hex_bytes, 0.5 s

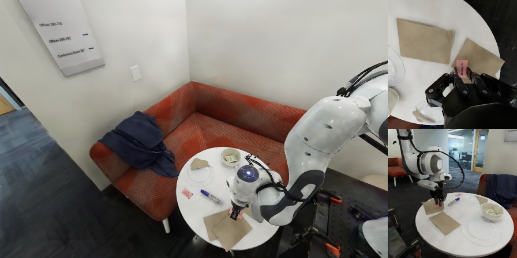R 172 822 302, 1 100 0, -49 1 -87, 33. Camera 867, -3 66 75, 100 4 0

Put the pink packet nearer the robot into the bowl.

6684626508027F183FFEE
